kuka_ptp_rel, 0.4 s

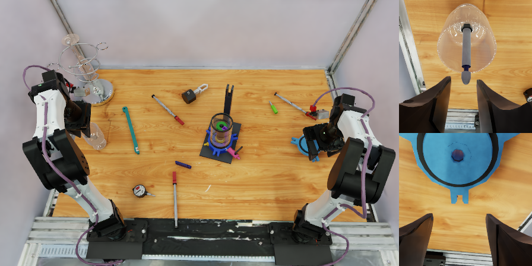R joints -20 94 65 -53 -4 -31, 266 -406 73, 13 3 -99, 19 -98 0, 66. L joints 25 101 89 -66 5 23, 312 446 141, 21 0 -98, 3 -100 0, 28. Camera -163 7 962, 50 3 -86, 2 -100 -2

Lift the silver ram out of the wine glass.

L: PTP_REL {A1 -0.04, A2 -0.08, A3 -0.07, A4 0.04, A5 -0.01, A6 -0.05}
L: GRIP(27.8)
